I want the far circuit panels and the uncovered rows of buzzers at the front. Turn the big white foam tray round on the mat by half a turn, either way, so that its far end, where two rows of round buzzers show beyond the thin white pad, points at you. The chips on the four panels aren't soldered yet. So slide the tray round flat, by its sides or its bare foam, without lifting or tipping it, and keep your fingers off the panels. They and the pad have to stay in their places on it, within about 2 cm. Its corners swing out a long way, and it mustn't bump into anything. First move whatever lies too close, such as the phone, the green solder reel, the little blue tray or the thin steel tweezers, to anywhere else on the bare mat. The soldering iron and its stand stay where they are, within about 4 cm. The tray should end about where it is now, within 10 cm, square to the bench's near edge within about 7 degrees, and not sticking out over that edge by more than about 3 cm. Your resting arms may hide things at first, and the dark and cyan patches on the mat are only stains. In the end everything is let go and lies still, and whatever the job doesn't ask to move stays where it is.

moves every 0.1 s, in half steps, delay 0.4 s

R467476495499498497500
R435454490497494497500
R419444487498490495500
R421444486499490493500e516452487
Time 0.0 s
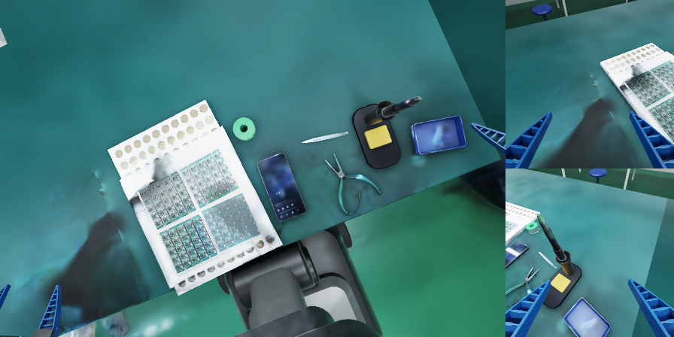C585 R592628282435559548560501580101e614584187 L380631195499558581600501501101e435607109

R419444486499490493500e516448494
R420448484497492492500
R419446486499492493500
R419444486499490493500
R420444488499490493500
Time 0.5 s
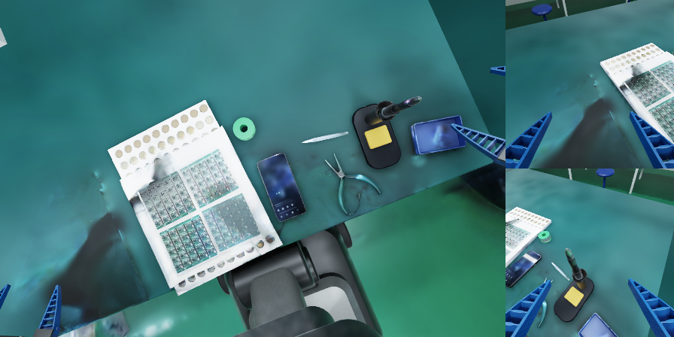C585 R573614279434562543556502583101e616577185 L380631195499558581600501501101e435607109

R420444488499490493500
R419444487500490494500
R419444487500490494500
R419444487500490494500
R419442487500490494500
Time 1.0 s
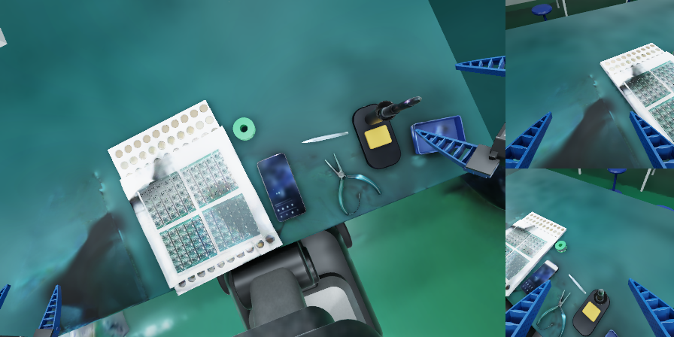C585 R553600276435566537551502586101e619566191 L380631195499558581600501501101e435607109

R449464492500492496500
R482488497
hold
hold
R502500501e501502498
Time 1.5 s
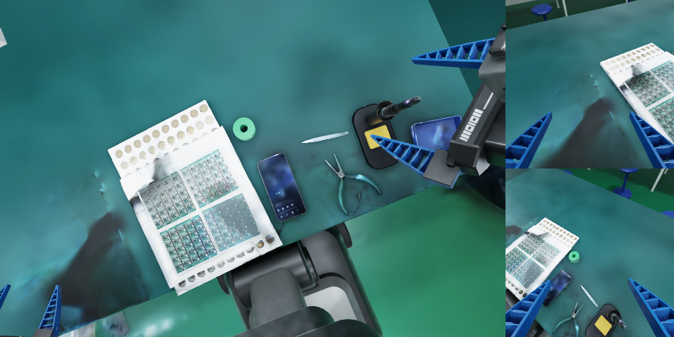C585 R534587273436569532545500589101e620557202 L380631195499558581600501501101e435607109

R504502506500502500500e500508500
R505508513501504503500e500514500
R507512518500506506500e500522500
R510516524497506507500e498528504
R509520530497508507500e498534510
R508526534497508507500e495540511
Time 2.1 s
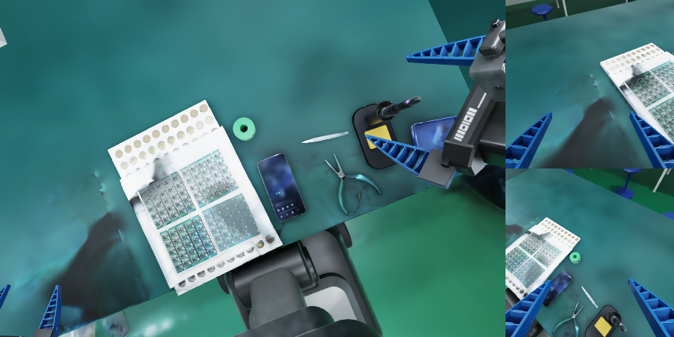C585 R535588274436569533546500589101e620557204 L380631195499558581600501501101e435607109

R506534533496508509500e494546515
R501542533493506510500e491550516
R492550534492506510500e486554522
R484556532492504510500e484556528
R473564528492500510500e478558532
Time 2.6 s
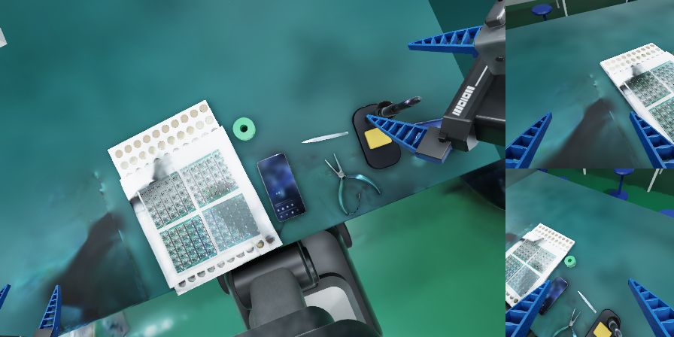C585 R537595283433565535552507585101e618567207 L380631195499558581600501501101e435607109

R464572524491498507500e474558537
R450576520490496504500e469556543
R440578514488492502500e463554547
R429580505489490500500e457550551
R418580498490486498500e454546552
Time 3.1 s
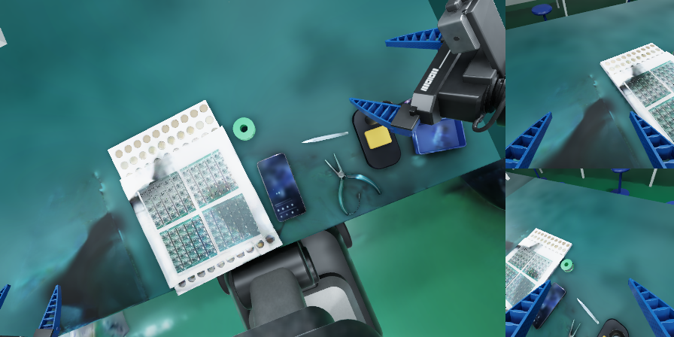C585 R533610289430564532553516583101e614579213 L380631195499558581600501501101e435607109

R411580491491482496500e448542556
R409580485494478493500e444536557
R408578476496476490500e442530556
R411572474497476486500e439522557
R415568471501474483500e438516554
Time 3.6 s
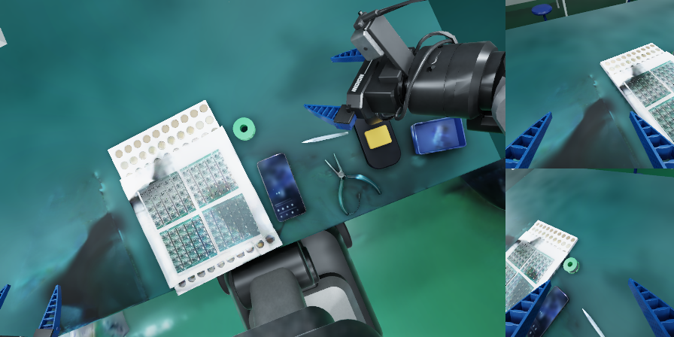C585 R515631290429568519545523586101e603591226 L380631195499558581600501501101e435607109

R422564469505472483500e439510552
R431560469507472483500e441506547
R440554473508474482500e442500545
R449548476510474481500e444496541
R458542480512476481500e448494537
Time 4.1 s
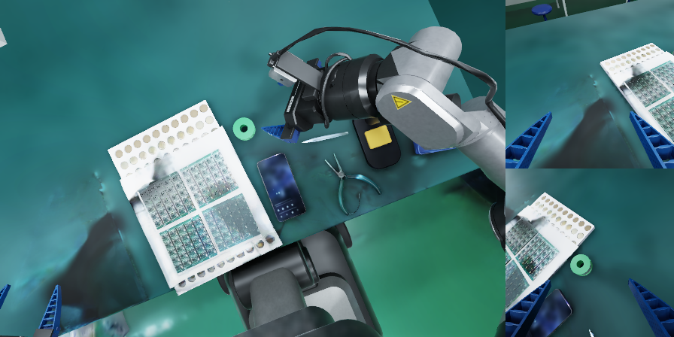C585 R493652283437578503527518595101e587597240 L380631195499558581600501501101e435607109

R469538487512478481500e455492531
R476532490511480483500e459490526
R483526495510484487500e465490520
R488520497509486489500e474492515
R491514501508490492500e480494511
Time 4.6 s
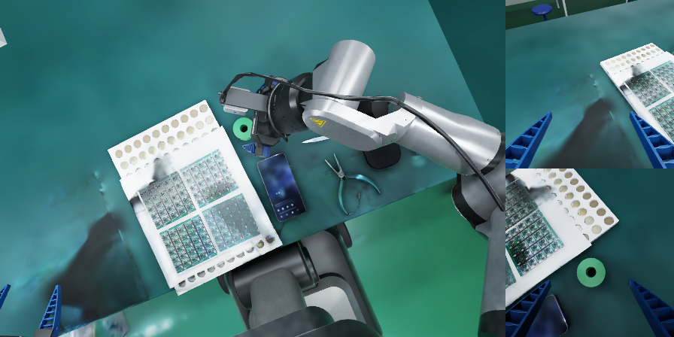C585 R483663278450586499510507599101e576596248 L380631195499558581600501501101e435607109

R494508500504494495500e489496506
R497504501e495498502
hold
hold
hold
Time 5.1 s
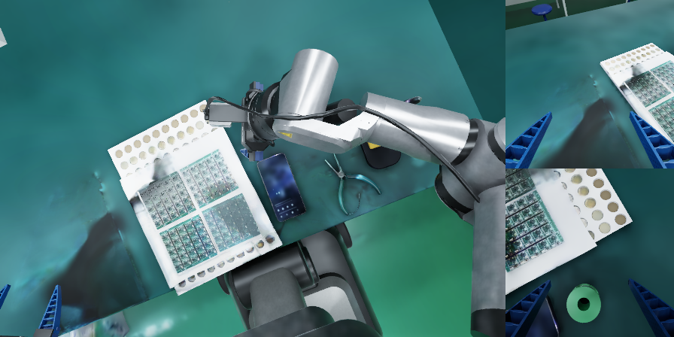C585 R481667277458591500500501600101e569595252 L380631195499558581600501501101e435607109

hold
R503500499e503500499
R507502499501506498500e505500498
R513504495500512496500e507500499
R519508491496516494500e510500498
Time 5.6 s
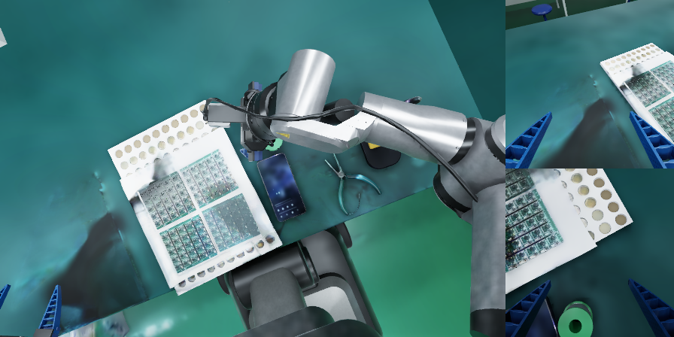C585 R480667277458591500500500600101e569594253 L380631195499558581600501501101e435607109

R524508489497520492500e510500496
R528508490497524492500e513500495
R528506486499526493500e515498495
R531506487499528493500e515498495
R530506485499530493500e516498494
R531504489500532494500e516498494
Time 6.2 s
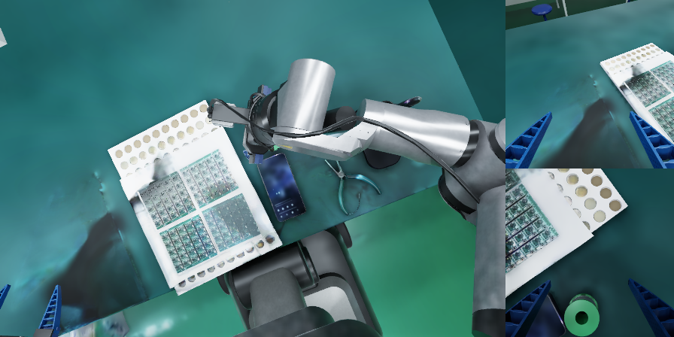C585 R485668276463593505517502599101e571594252 L380631195499558581600501501101e435607109

R527500487502532496500e516498494
R527500487501532498500e518498494
R524498489500528500500e516498494
R522498490502526501500e516498494
R518496493502524501500e513498495
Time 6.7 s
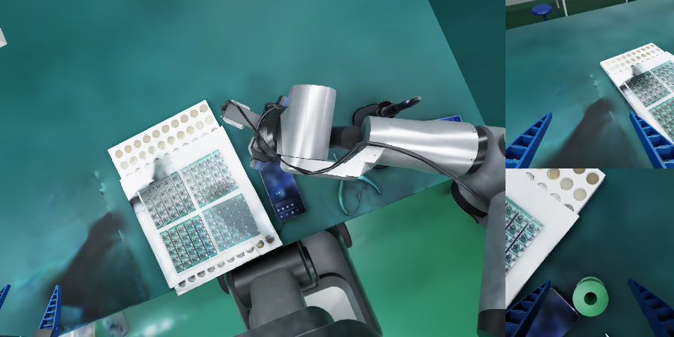C585 R493669274471595516548500588101e575594251 L380631195499558581600501501101e435607109

R515498491500520500500e510498496
R511498494501514503500e508498497
R507498494501508503500e508498497
R503500497e503500499
hold
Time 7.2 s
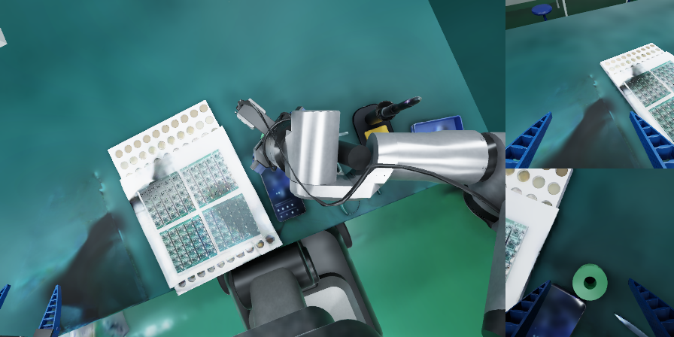C585 R497668272475594522566500575101e578593250 L380631195499558581600501501101e435607109

hold
hold
hold
R501510498500500500477
R501520498500500500477
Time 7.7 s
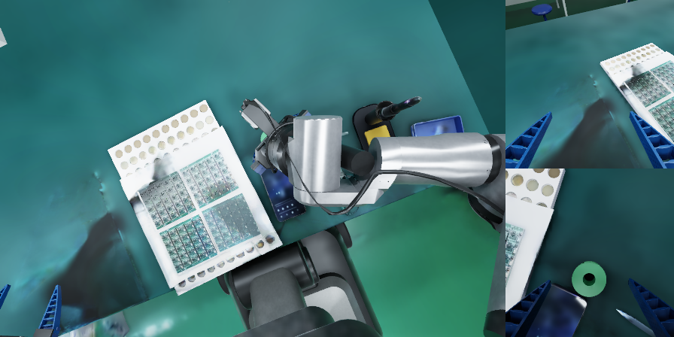C585 R497668272475594524568500573101e578593249 L380631195499558581600501501101e435607109

R499524497498500499486
R498520499
R498518499
R498516499
R499514497
R498512499
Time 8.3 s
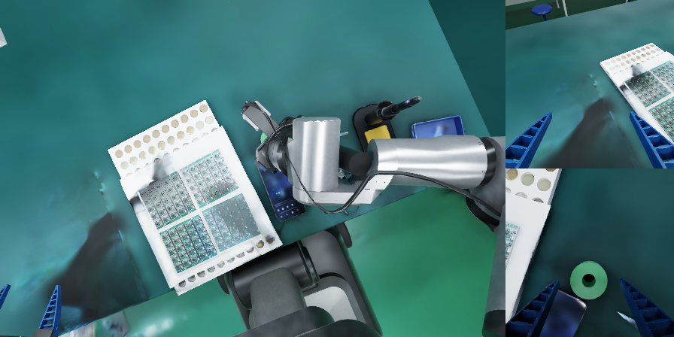C585 R498672272475594523568500573079e578595248 L380631195499558581600501501101e435607109

R500512500
R500512500
R501510498
R499510497
R498510499
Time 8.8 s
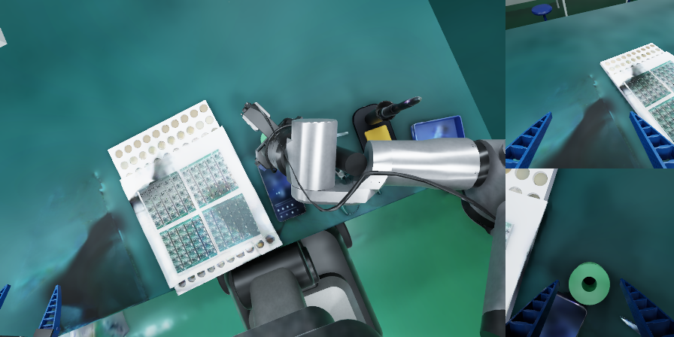C585 R497675272475594523568500573079e577596248 L380631195499558581600501501101e435607109

R498510499
R500510500
R500510500
R500510500
R498510499
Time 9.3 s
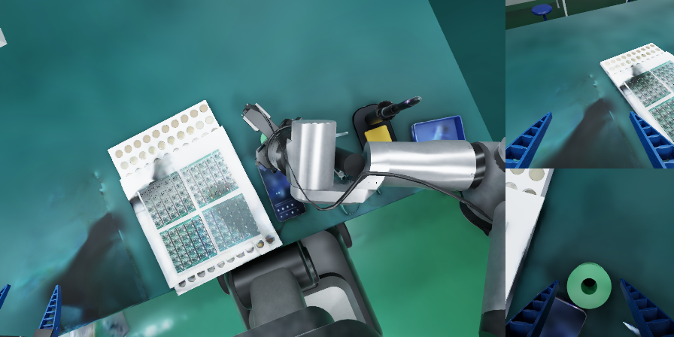C585 R497678272475594523568500573079e577597247 L380631195499558581600501501101e435607109

R499510497
R499510497
R500506500
hold
hold
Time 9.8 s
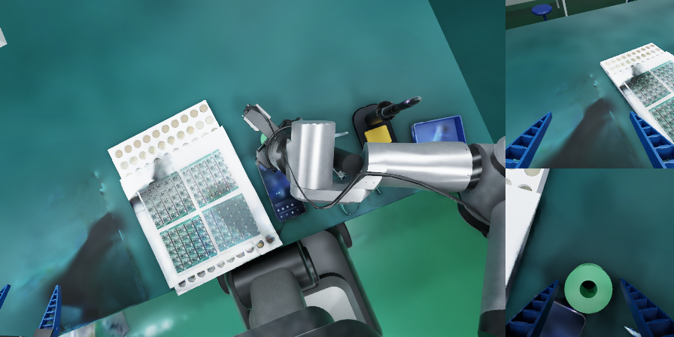C585 R497680272475594523568500573079e577598247 L380631195499558581600501501101e435607109

hold
R498500499500500500465
R498500499500500500465
R498500499500500500477
R500500500500500500491
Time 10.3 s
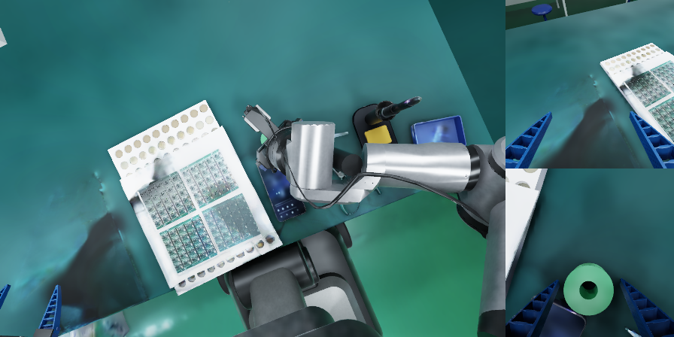C585 R497681272475594523568500573079e577598246 L380631195499558581600501501101e435607109

R500500500500500500491
R500500500500500500491
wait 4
R495476526
R492452551
R484438580
R482442584
R487466566
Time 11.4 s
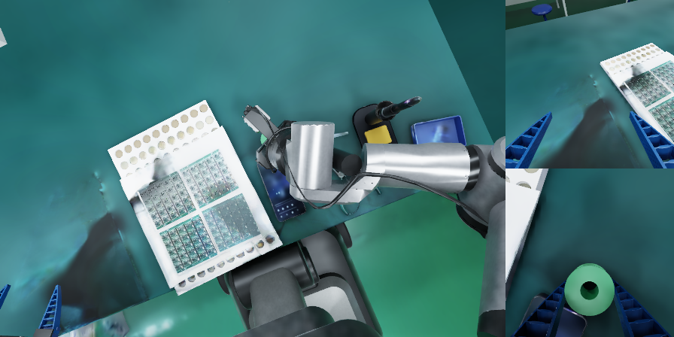C585 R497680272476594522568501573054e576597248 L380631195499558581600501501101e435607109

R491490546
R492504529
R490504528
R491502531
R491502531
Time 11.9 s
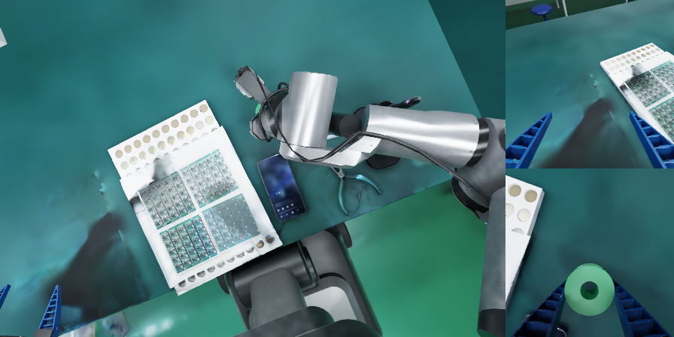C585 R495671288476594523568500573054e572592253 L380631195499558581600501501101e435607109

R491500520
R491500520
R490502524
R491502531
R489502530
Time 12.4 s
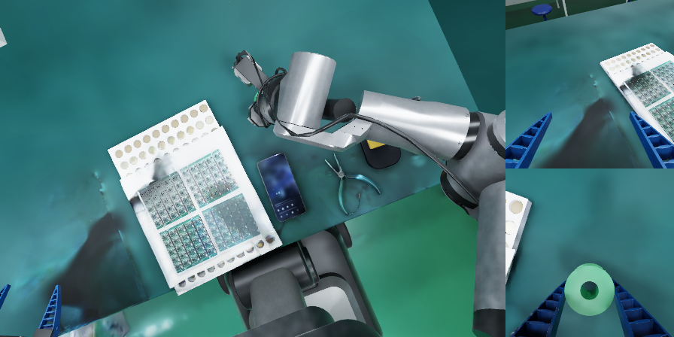C585 R494673295476594523568500573054e568592254 L380631195499558581600501501101e435607109

R490502533
R489502530
R491498520
R491498520
R491502527
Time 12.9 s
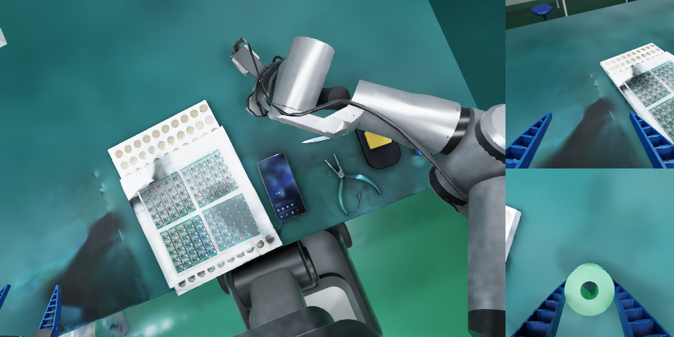C585 R492674302476594523568500573054e564592255 L380631195499558581600501501101e435607109

R491502531
R490502528
R488500528
R490500524
R491500522
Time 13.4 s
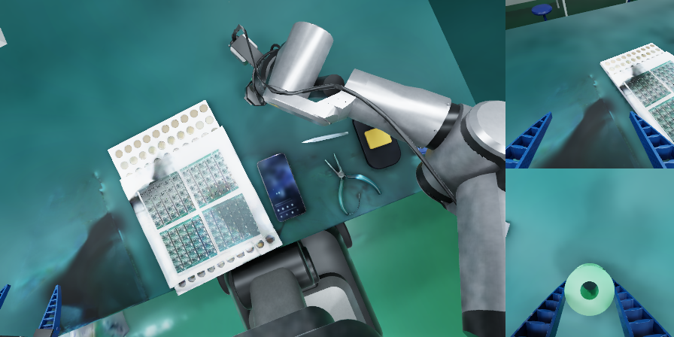C585 R492676307476594523568500573054e560592256 L380631195499558581600501501101e435607109

R494498515
R495500513
R492502514
R492502514
R492502514
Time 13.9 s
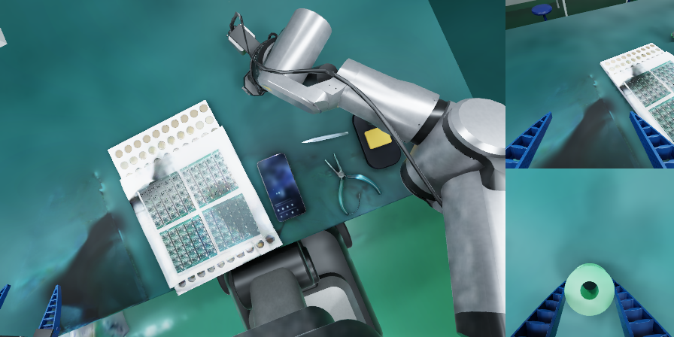C585 R490677312476594523568500573054e555592257 L380631195499558581600501501101e435607109

R495502513
R495500513
R493500512
R492500510
R492500508
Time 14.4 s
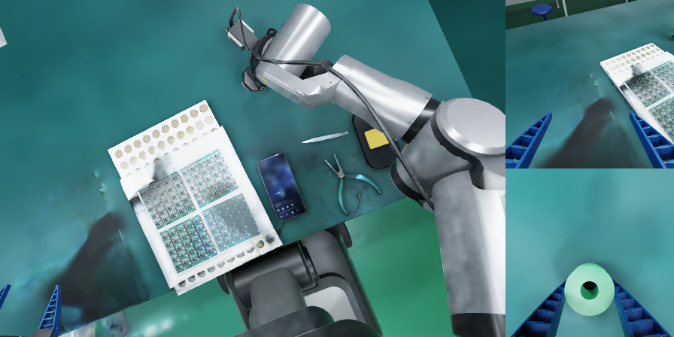C585 R490679315476594523568500573054e552592257 L380631195499558581600501501101e435607109

R493500510
R493500510
R493500510
R493500510
R493500510
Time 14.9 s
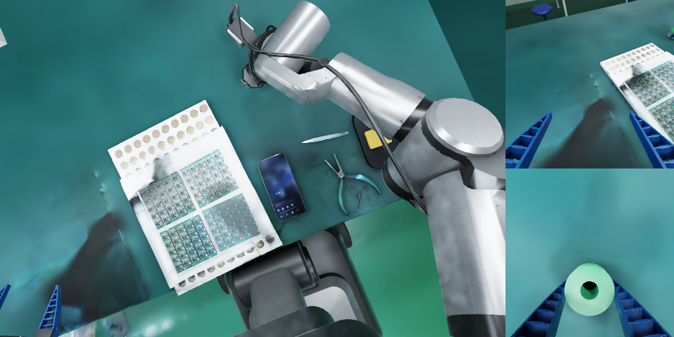C585 R489680317476594523568500573054e549592257 L380631195499558581600501501101e435607109

R493500510
R493500510
R495500507
hold
hold
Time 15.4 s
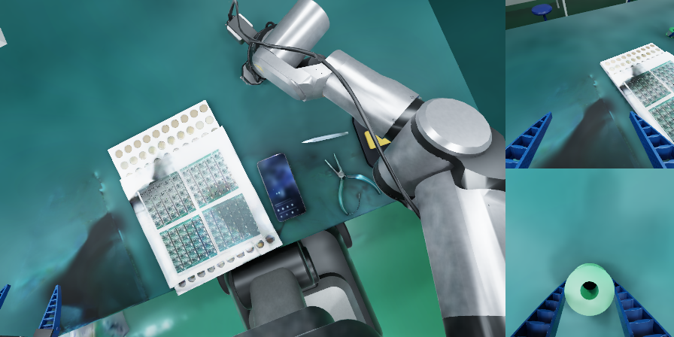C585 R489681319476594523568500573054e546592257 L380631195499558581600501501101e435607109

hold
hold
R500500500502500501537
R500500500502500501537
R500500500500500500527
R500500500500500500508
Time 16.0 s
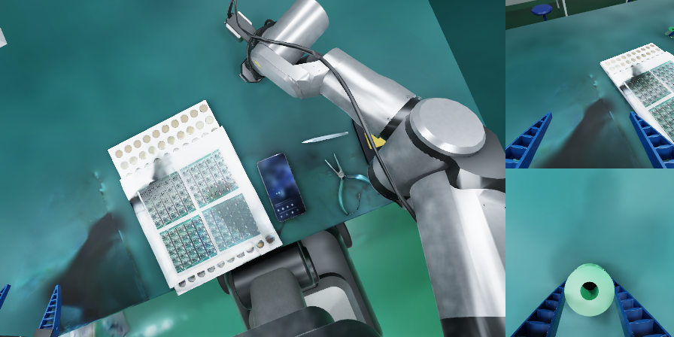C585 R489681320475594523568500573054e545591257 L380631195499558581600501501101e435607109

hold
hold
hold
hold
hold
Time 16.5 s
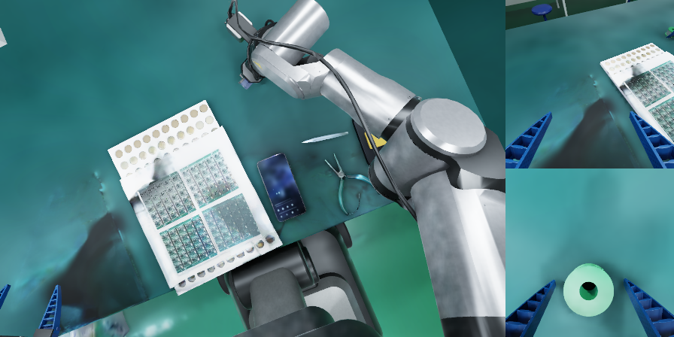C585 R488681320475594524568500573089e546591257 L380631195499558581600501501101e435607109

R500470500
R500440500
R500424506
R498422506
R497452503
R497482503
hold
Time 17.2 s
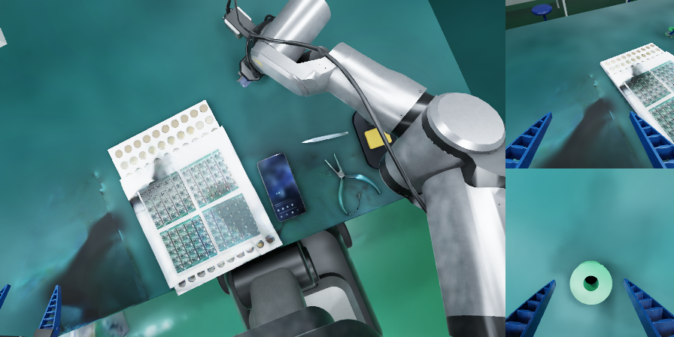C585 R489672319476594523568500573089e549589259 L380631195499558581600501501101e435607109

hold
R499498497500496500500e499498502
R492496492502488496500e499496502
R486492487505478493500e499494502
R475488477508464492500e501492503
R472488469510454491500e505490504
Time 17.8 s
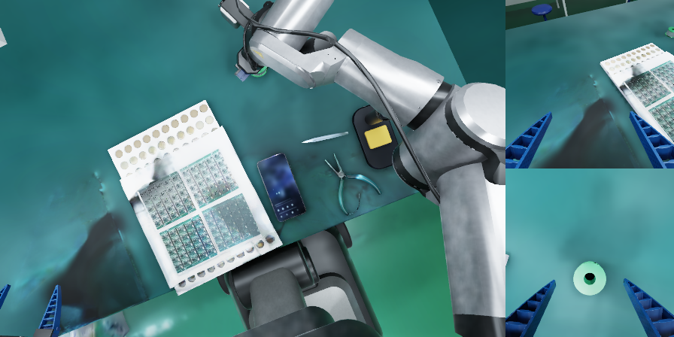C585 R488666319475594523568500574089e552586260 L380631195499558581600501501101e435607109

R472488462511446489500e507488505
R472488453513438486500e504486506
R472490443513430484500e506484507
R477494432513424484500e506482507
R484498424512422481500e508480508
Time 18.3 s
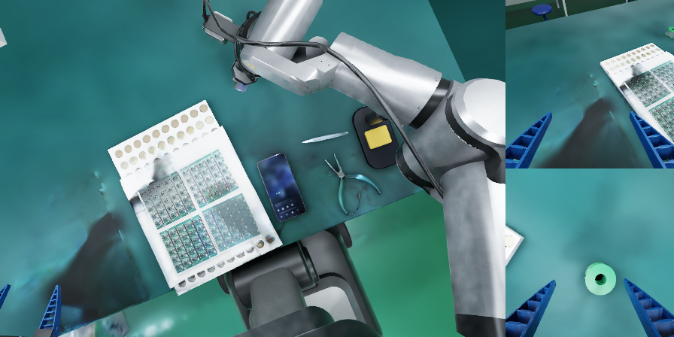C585 R483663313474594522539489592089e552584261 L380631195499558581600501501101e435607109

R492502416512418481500e506480507
R499506410510414481500e508480508
R511510407509414480500e508480506
R521512403506416481500e507478505
R533514401502418479500e508478506
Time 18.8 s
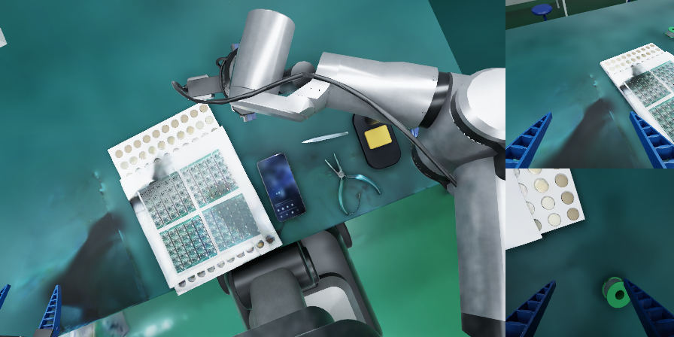C585 R478662295476596516469477592089e554580263 L380631195499558581600501501101e435607109

R541514402501418481500e507480505
R546512406499422482500e509480504
R551512409496426483500e509482504
R553510416495432487500e507482503
R557508422494440489500e509482504
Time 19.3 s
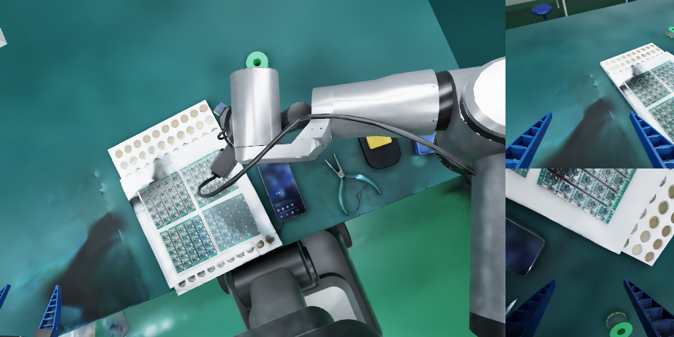C585 R484666271485599505410485542089e556575264 L380631195499558581600501501101e435607109

R555504432494446489500e507486503
R546502441493454491500e504488502
R539500454492464492500e504490502
R531500468494474493500e504492502
R519500482497486497500e502496501
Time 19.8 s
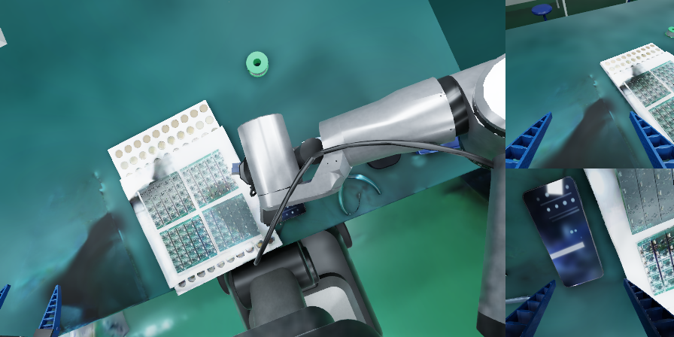C585 R498668250497600496401497484089e558571265 L380631195499558581600501501101e435607109

R508500492e502498501
hold
hold
hold
hold
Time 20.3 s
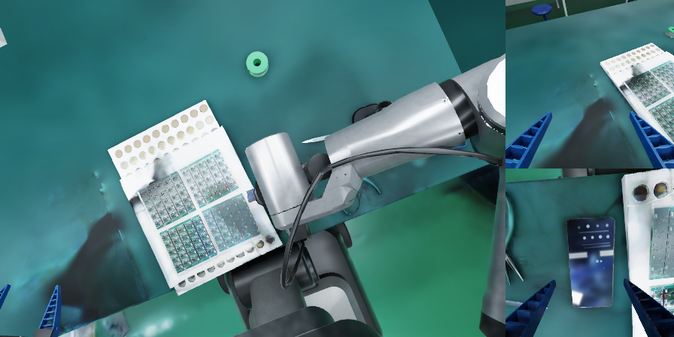C585 R504668243503600492406500465089e559569265 L380631195499558581600501501101e435607109

R500510500500500500506
R498520499500500500506
R498524499
R501522498
R500520500
R500520500
R498514499
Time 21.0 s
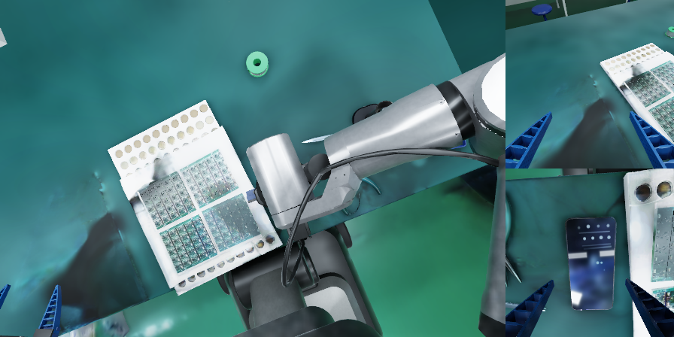C585 R504671243503600492406500465094e558571265 L380631195499558581600501501101e435607109

R500514500
R500514500
R501514498
R501512498
R500512500
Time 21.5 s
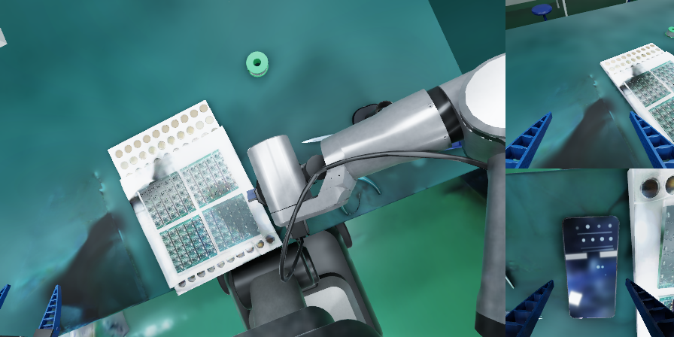C585 R504675243503600492406500465094e557573264 L380631195499558581600501501101e435607109

R500512500
R500510500
R500510500
R500512500
R500512500
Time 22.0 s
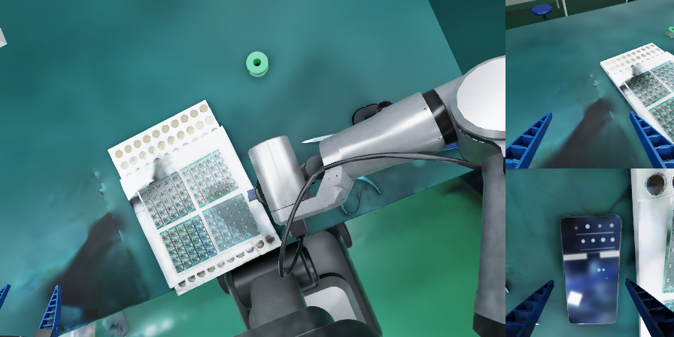C585 R504678243503600492406500465094e557575264 L380631195499558581600501501101e435607109

R500512500
R500510500
R501510498
R501508498
R500506500
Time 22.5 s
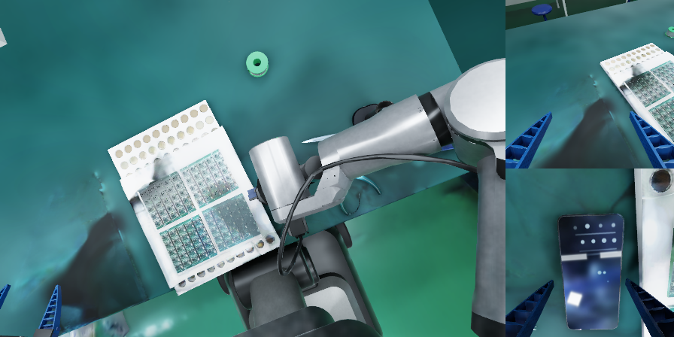C585 R504680243503600492406500465094e557576264 L380631195499558581600501501101e435607109

hold
hold
hold
R499502497500502500474
R500500500500502500474
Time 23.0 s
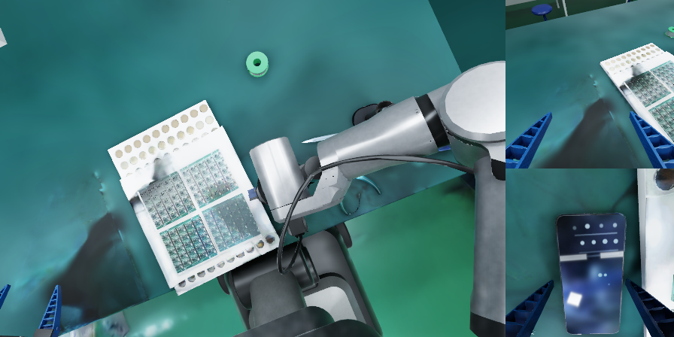C585 R504681243503600492406500465094e556577264 L380631195499558581600501501101e435607109

R500500500500500500484
R500500500500500500491
R500500500500500500491
R500500500500502500491
hold
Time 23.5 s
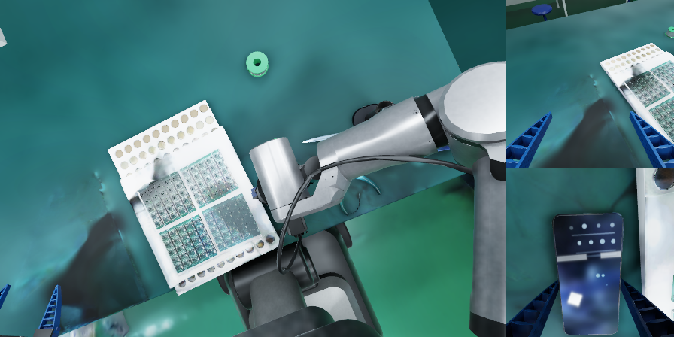C585 R504681243503600492406500465078e556577263 L380631195499558581600501501101e435607109

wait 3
R502476510
R505452519
R504446543
R505454556
R510460565
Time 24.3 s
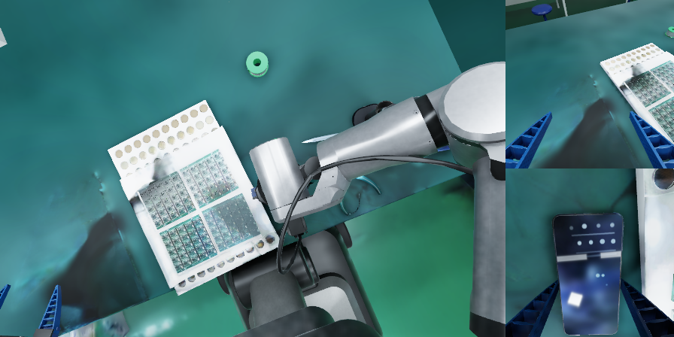C585 R505679244503600491406500466078e558574264 L380631195499558581600501501101e435607109

R510460565
R507478551
R503494538
R503504529
R504504532
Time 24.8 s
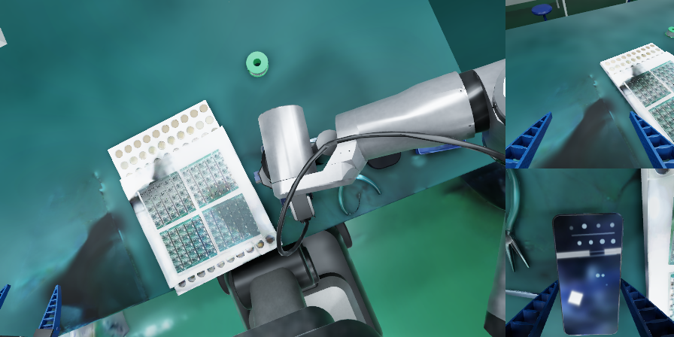C585 R507669255503600491406500465078e562568265 L380631195499558581600501501101e435607109

R505504530
R503504529
R501502522
R501502522
R503504525
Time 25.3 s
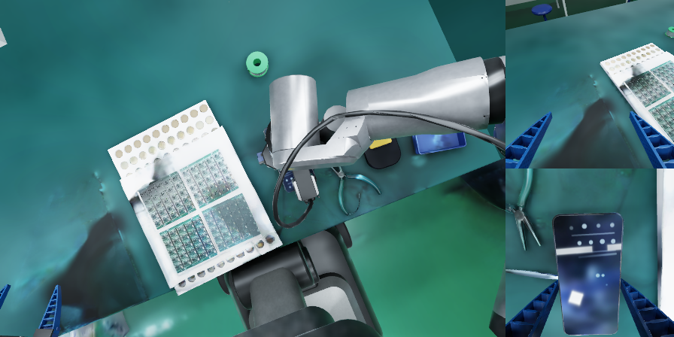C585 R509669264503600492406500466078e564566265 L380631195499558581600501501101e435607109

R503504529
R503504529
R501504529
R501504529
R500502520
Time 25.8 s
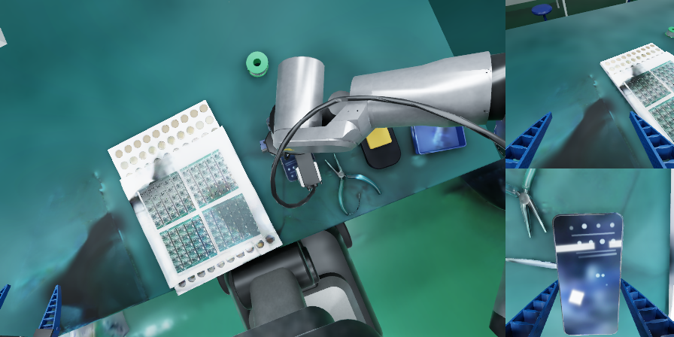C585 R510671271503600492406500466078e564567265 L380631195499558581600501501101e435607109

R502502520
R501504524
R502504531
R501504529
R503504529
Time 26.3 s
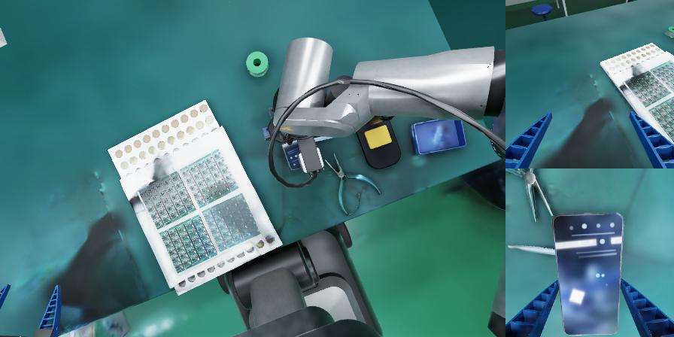C585 R512672277503600492406500466078e563568265 L380631195499558581600501501101e435607109

R502504527
R502502520
R502502520
R503504525
R503504529
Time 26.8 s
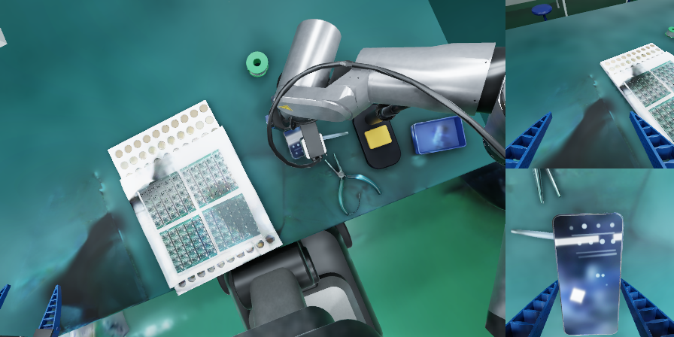C585 R513673284503600492406500466078e562569265 L380631195499558581600501501101e435607109

R502504527
R501504524
R501504522
R502502520
R501500513
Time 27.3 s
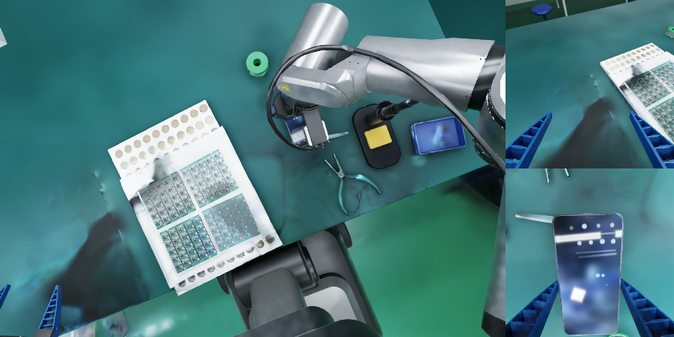C585 R514674291503600492406500466078e560570265 L380631195499558581600501501101e435607109

R498504510
R498510510
R498510510
R499508508
R496508509
